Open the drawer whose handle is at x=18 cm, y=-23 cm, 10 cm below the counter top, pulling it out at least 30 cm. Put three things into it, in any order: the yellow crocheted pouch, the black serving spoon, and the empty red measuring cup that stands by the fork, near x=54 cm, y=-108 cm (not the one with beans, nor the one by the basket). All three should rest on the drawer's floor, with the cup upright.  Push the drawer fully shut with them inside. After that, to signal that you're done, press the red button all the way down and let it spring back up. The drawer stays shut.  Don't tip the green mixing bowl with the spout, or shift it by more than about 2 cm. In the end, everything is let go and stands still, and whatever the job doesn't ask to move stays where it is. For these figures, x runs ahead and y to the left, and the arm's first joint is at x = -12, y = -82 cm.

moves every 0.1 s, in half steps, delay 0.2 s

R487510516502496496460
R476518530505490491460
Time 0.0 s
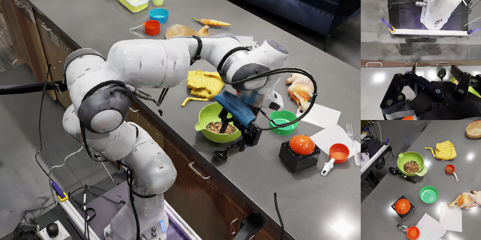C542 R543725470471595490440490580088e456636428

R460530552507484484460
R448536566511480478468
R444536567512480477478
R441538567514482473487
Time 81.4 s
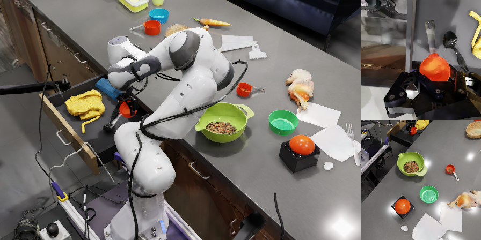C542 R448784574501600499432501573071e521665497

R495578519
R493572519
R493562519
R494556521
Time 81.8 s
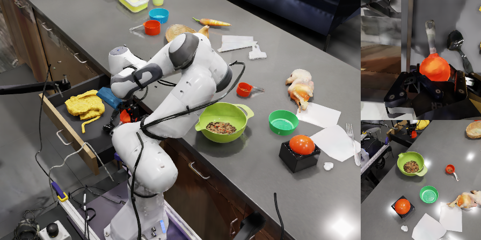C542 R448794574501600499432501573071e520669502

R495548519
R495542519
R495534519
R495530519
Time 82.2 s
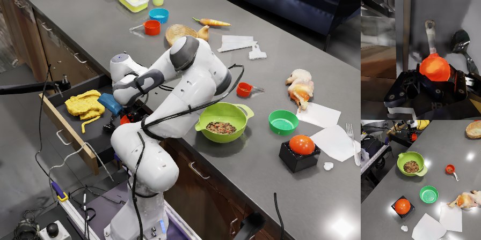C542 R447802574500600499432501573071e521674505

R497526518
R497526518
R498526517
R498524517
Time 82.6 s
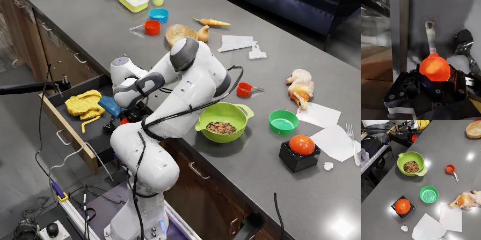C542 R447806574500600499432501573071e520677507

R498518517
R498512517
R500508518
R500508518
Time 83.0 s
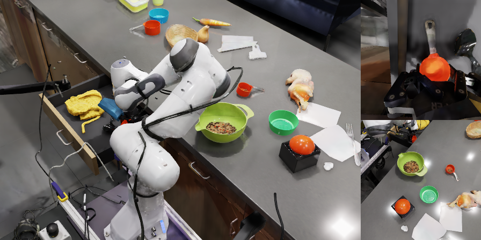C542 R447808574500600499432501573071e520678508

R500506516
R499506508
R498502504
hold
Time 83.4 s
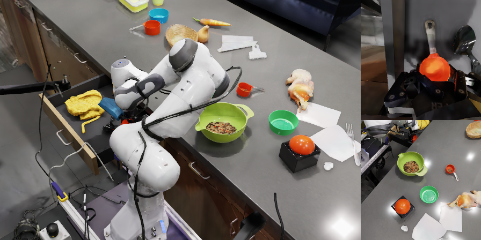C542 R447809577500600500432501573071e520679509

hold
hold
hold
R502498499500500500518
R502498499500500500518
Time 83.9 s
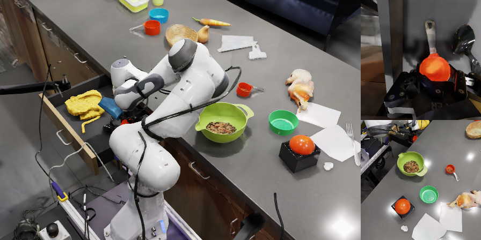C542 R447809577500600500432500573071e519679509

R502498499500500500518
R502500499500500500512
R502498499
R502496499
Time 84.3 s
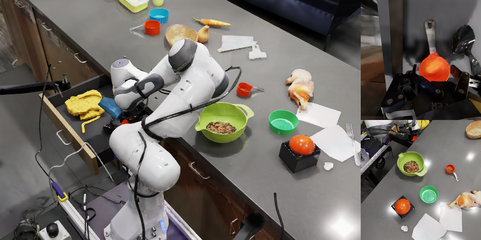C542 R447809577500600500432500573089e519679509

R502464499
R502432499
R491398486500498500500
R487376469500494497500
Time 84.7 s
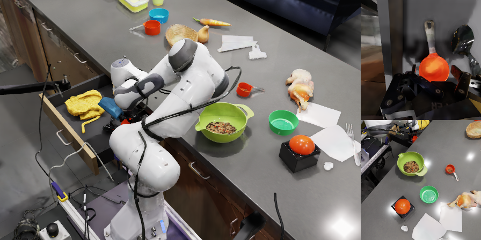C542 R445807578499600501433499574089e520678508

R474402444502482493500
R461438425504474489500
R457472416503470487500
R451488416504470489500
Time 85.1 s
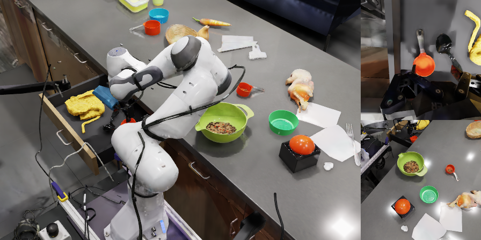C542 R439792576496600504430494571089e520673504

R449494426508470491500
R442494431509470492500
R439494433511472494500
R436492436511474494500
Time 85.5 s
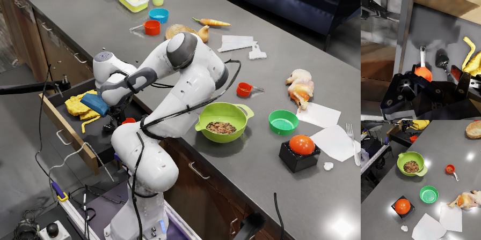C542 R430791566497600505421495561089e518669503

R435490437512474493500
R436490439512474493500
R436490439513474494500
R436490439513474494500
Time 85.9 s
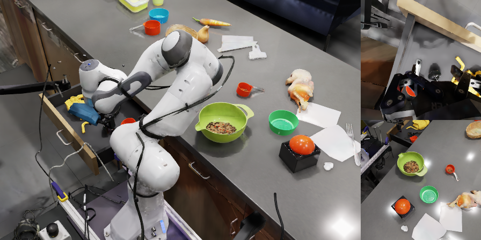C542 R419792556497600508413493549089e514668505

R437490440513474494500
R436492442513474494500
R434492443513474494500
R434492443513474494500
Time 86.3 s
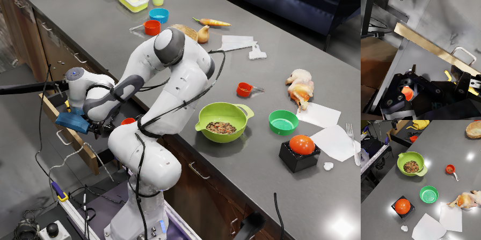C542 R406791545496599513407492535089e507667508

R434490443515474496500
R436490444515474496500
R445514452513476494500
R453538459513480494500
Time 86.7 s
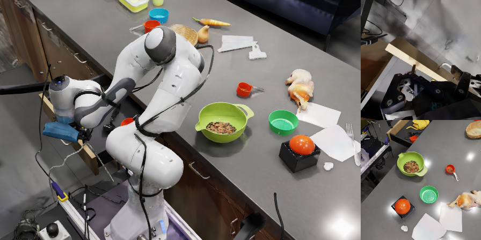C542 R395791536494598516403490523089e500667511

R473540473511486494500
R499558498508492491500
R519568520507498489500
R526566531505500491500
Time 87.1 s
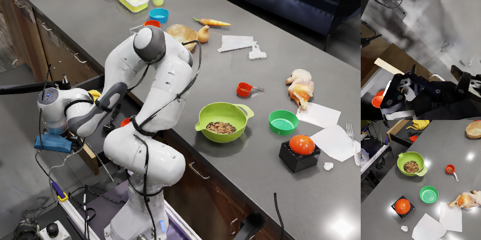C542 R388796529494598521401491511088e492668514

R542552541507502484500
R554534549509502480500
R566520560514502473500
R583516571516502466500
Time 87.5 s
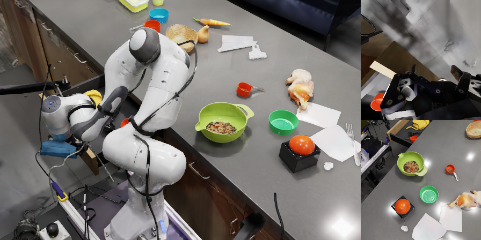C542 R393804533498597523401495511088e489670516

R593514581519500463500
R598512583518500462500
R600508583518498462500
R600504583519498461500
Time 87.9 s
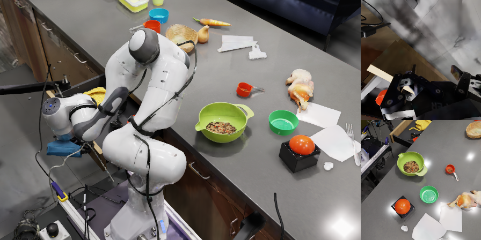C542 R401807539509596528401505514088e489671517

R599500581519496461500
R599498581519496461500
R596496581519498461500
R596496581519498461500
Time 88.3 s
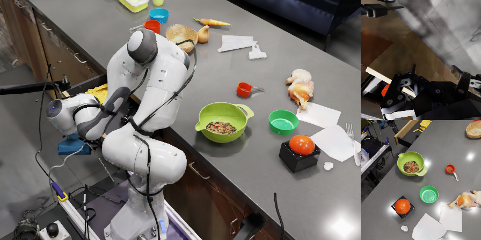C542 R415810550525590535403520517088e488671517

R595494580518500459500
R595494580518500459500
R594492578518500459500
R594492578518500459500
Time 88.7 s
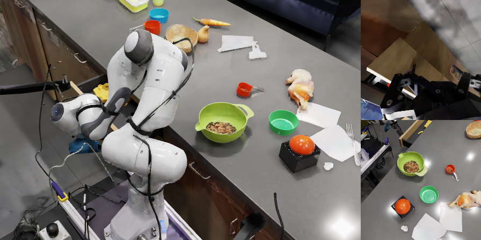C542 R428811560539583541408533521088e486672518

R592494577518500459500
R591496575516502460500
R590498574518502459500
R587498573518504456500
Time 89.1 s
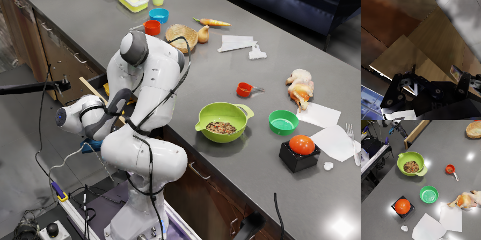C542 R439811568551573546414544525088e483674519

R571498560515504462500
R568500560508502472500
R568500560503500482500
R573498559500500487500
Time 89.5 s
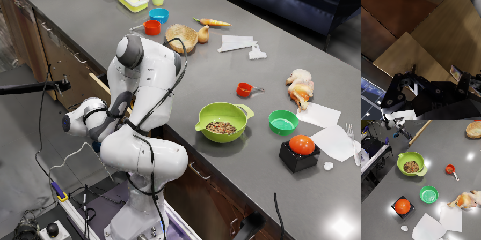C542 R452812578563558551423555532088e481678521

R565496550499500490500
R560496547498500491500
R552498540495498494500
R542500535495498497500
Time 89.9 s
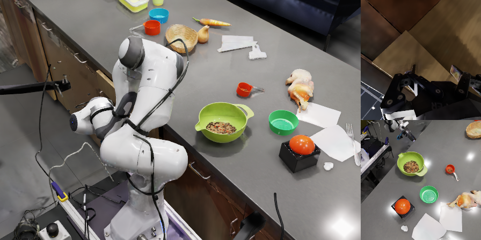C542 R459812584566555552425557534088e482679522

R536502530495498497500
R532502526495496497500
R528502524495496497500
R525502521495496497500
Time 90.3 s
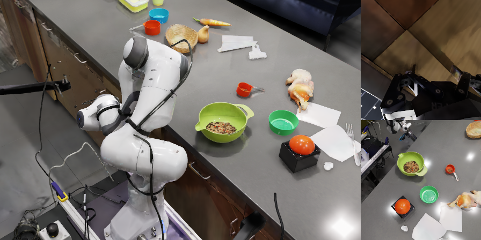C542 R466811589566555551426557535088e486679522

R524502519495498497500
R526500522496498495500
R532500526496498495500
R532500526496498495500
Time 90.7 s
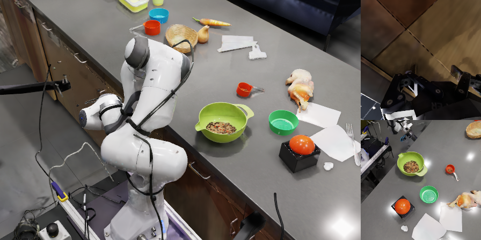C542 R467812590566555552425557534088e487679521

R532500526496498495500
R532498526496498495500
R532498526495498494500
R533498524495498494500
R533498524495498494500
R533498524495498494500
R533498524496498495500
R527494519498498494460
R522490513498498494460
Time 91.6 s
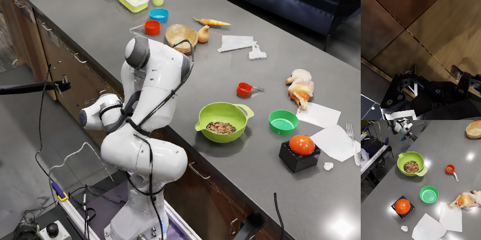C542 R466812590565555552425557534088e487679521

R503476495498498494460
R484460472496500493460e498476488
R480456467496500493460
R467430442496500493460
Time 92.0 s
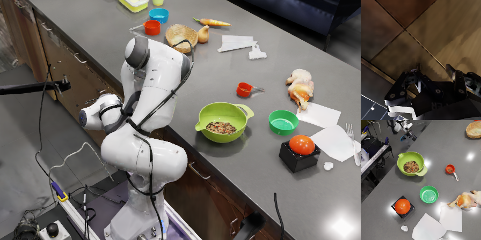C542 R465812590565556552424556533058e487679521

R460408421498500491460
R486376415493502504462
R516348416489504515471
R538374440491504510481
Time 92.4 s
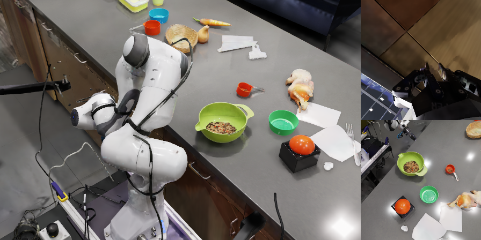C542 R456805582564558551423556532020e487672517

R569368445487502513490e555358363
R578368440486502517500e540352332
R588364440484502521500
R594368448486500517500
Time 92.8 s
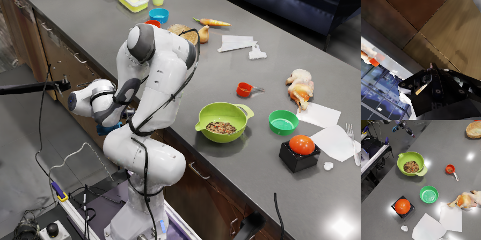C542 R459789576559566546419548533001e492658505

R590400451488498507500
R586428457490498498500
R579450463491498492500
R594448469487500497500e559488415
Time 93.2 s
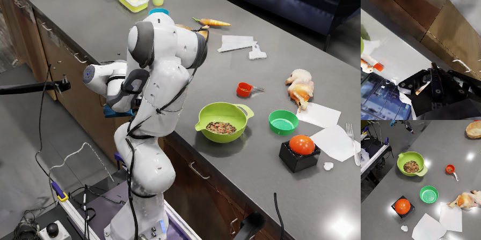C542 R470770571547578541413536533001e496640479

R601454478487502503500e613512429
R602456488486504512500
R599454493487504513500
R591454494489502515500
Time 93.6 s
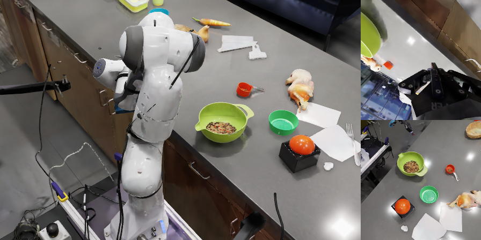C542 R484763569549579537414539533001e498636466

R588454497490500513500
R588452497491498510500
R590454495492498509500
R592454491491500508500
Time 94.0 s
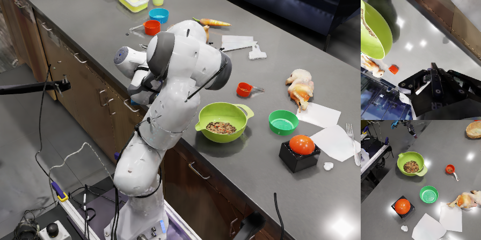C542 R497758569544584532412533534001e513640458

R593456487491500508500
R593460480491500508500
R593462474491500508500
R592466470491502508500
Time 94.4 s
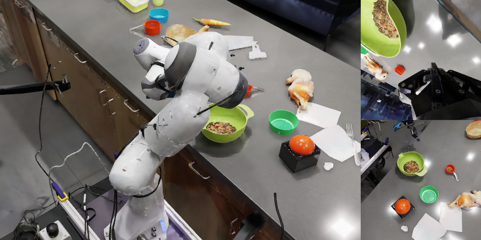C542 R512754569540586530411530534001e522645449

R590468464489502509500
R588470458488502510500
R586472457486502512500e542546429
R586474450487502513500e538548427
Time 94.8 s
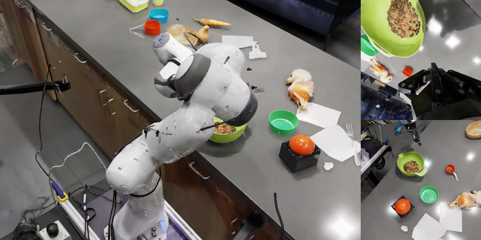C542 R526750565537589527411527536001e528649440

R583478447489500515500
R582482442487500516500
R580486436489500515500
R578488435489500515500
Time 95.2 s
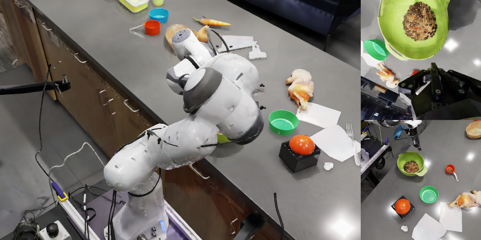C542 R537748560534591523410524537001e531653432

R574492433489500515500
R574492433489500515500
R574494433489500515500
R574494433489500515500
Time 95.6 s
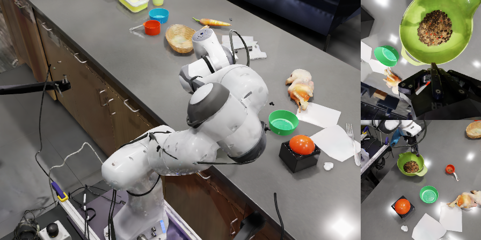C542 R551747551528594519410519539001e532659421

R573494431489498515500
R573494431489498515500
R573494431490498513500
R573494431490498513500
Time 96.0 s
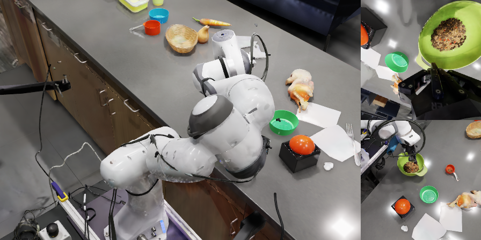C542 R563746542524596515410516541001e532662415

R573496431489498515500
R571496433489498515500
R571494433490500516500
R573494434490500516500e509528480
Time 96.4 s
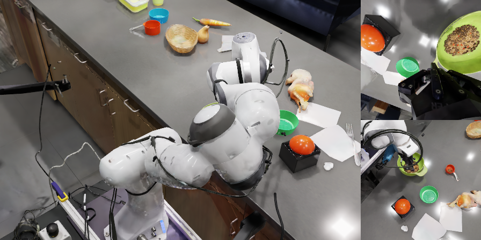C542 R575746533519597512410513542001e532666410

R571492433490498516500
R571494433490498516500
R570494434493498516500
R570494434493498516500
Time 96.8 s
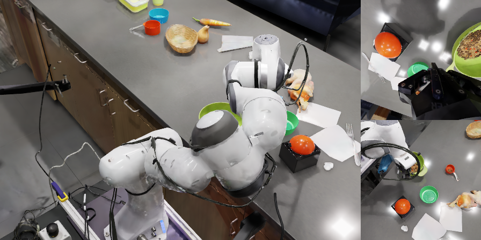C542 R587745524515599508411510544001e533668407

R570494434493498516500
R570492434491498518500
R564492439490498516500
R545492457493496514500
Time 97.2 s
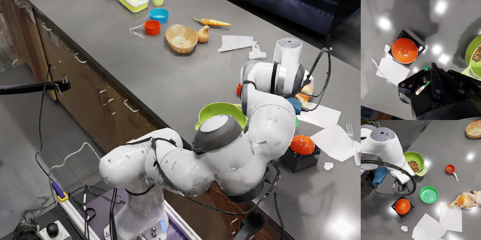C542 R599745514510599505411506546001e534671406

R537494466493496514500
R529494473493496514500
R527494473495496512500
R524494475495496512500
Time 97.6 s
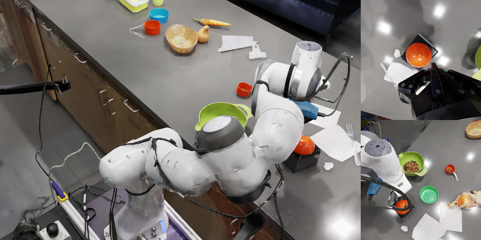C542 R607745508507600503412504547001e535671407

R518496477496494511500
R513496481496494511500
R510496484496494511500
R508496485495494509500
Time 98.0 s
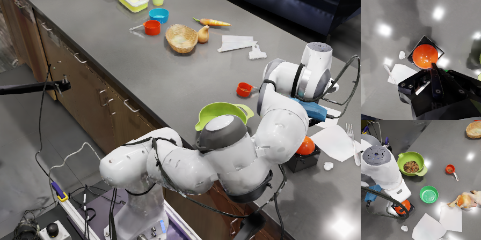C542 R612744505505600502412503548001e536672408

R507496486495494509500
R506496485495494509500
R503496487498494510500
R498496491498494510500
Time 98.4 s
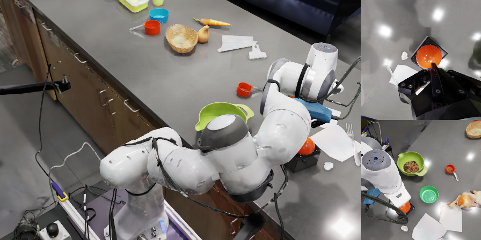C542 R614744503504600501412503548001e537673409

R494496492498494510500
R491496495496494508500
R491496495496494508500
R491496495498494507500
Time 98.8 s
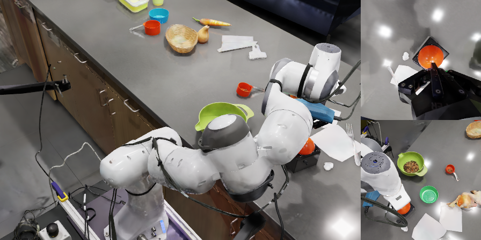C542 R615744503503600501412502548001e537673409

R495496497498496507500
R497498497
hold
hold
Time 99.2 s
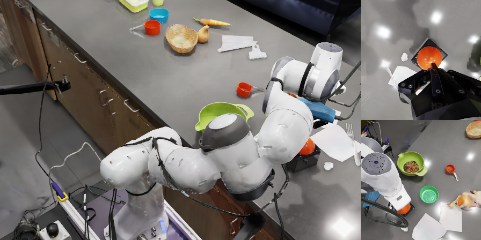C542 R614744502500600500411500546001e538673410

hold
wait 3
R501520502
R505542503
R505556506
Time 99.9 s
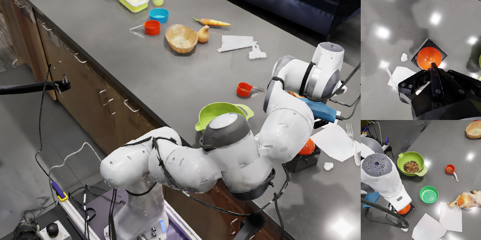C542 R614744502499600500411499546001e538673410

R506560508
R509554511503500495500
R509544511504500492500
R508536509505500491500
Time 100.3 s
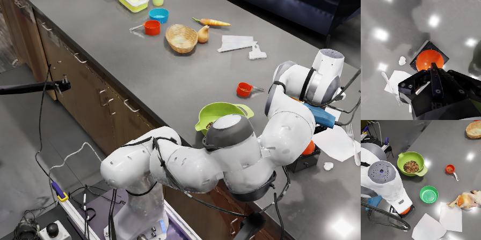C542 R614751501496600498411497546001e539675411

R508534509504500492500
R505540509504500492500
R504546507504500492500
R504552507504502492500
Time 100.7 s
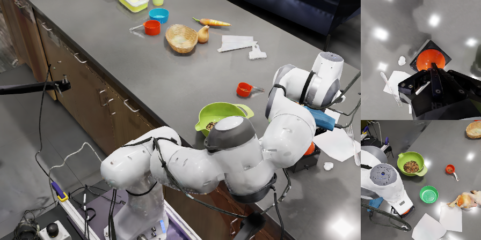C542 R614753502497600498411498545001e540676411

R502558506503502495500
R501558504503502495500
R501556504503502495500
R501556504503502495500
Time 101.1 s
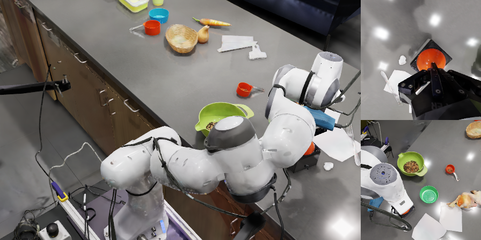C542 R615753502498600499411498545001e540676411

R501556504503502495500
R501556504503502495500
R501556504503502495500
R501556504503502495500
R501556504503502495500
R501508504503502495540
R501460504503502495540
R499414506503502495540
R498370504502502496540
R497390497499502496540
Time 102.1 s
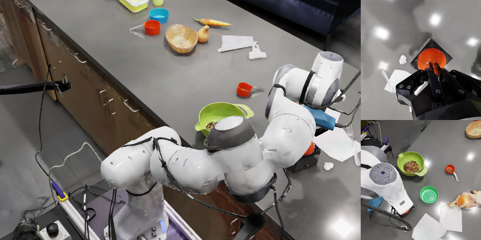C542 R615751503498600499411499545016e540675411

R499426490496500495540
R498468486495500497540
R498490486496500498540
R498496486496500498532
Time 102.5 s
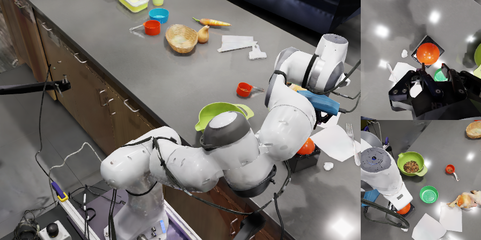C542 R615737504499600502411498546052e538672412

R500496487497500497523
R498496488497500497514
R498496491497500497506
R496496495
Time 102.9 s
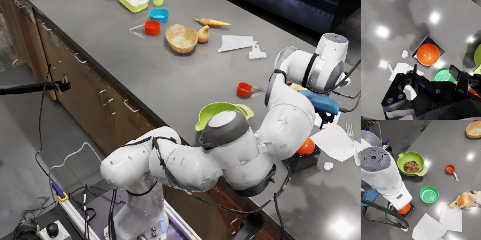C542 R615737503499600501411498546086e538672412

R496498498
hold
hold
R501500504
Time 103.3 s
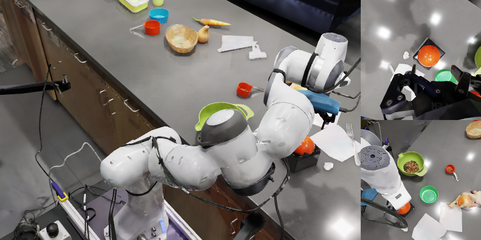C542 R615736502499600499411500546088e537671412

R502500506
R502500506
R502500506
R502500506
R501500504
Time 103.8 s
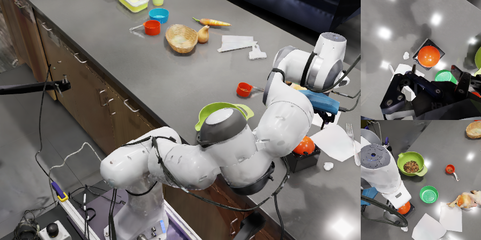C542 R615736502500600499411500545088e537670412

hold
hold
hold
hold
